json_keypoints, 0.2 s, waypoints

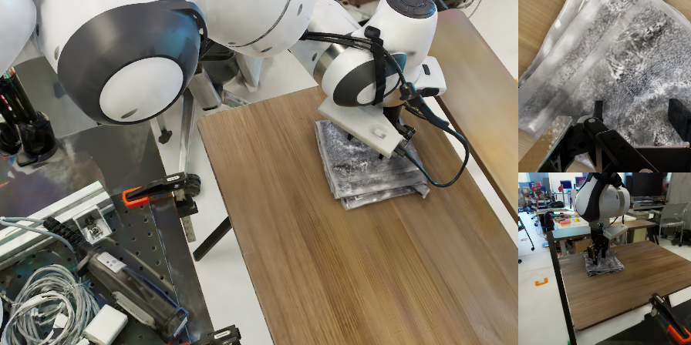R 696 167 28, 2 1 -100, -55 83 0, 64. Camera 337 -319 862, 15 50 -85, 96 -29 0
{"arm": {"points": [694.4, 166.2, 147.7, 719.8, 132.1, 27.8, 672.9, 202.4, 27.7]}}

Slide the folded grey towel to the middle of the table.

{"arm": {"points": [707.5, 243.7, 147.7, 730.3, 208.0, 27.8, 684.1, 278.9, 27.7]}}
